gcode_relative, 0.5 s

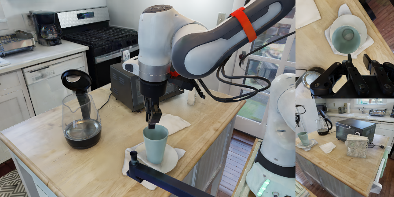R 364 206 211, 10 -5 -99, -74 67 -11, 34. Camera 35 673 611, 51 -71 -48, -81 -59 0

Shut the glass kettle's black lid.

G91 G1 X117.8 Y19.8 Z65.9 A4.6 B-1.2 C-6.9 S34.5
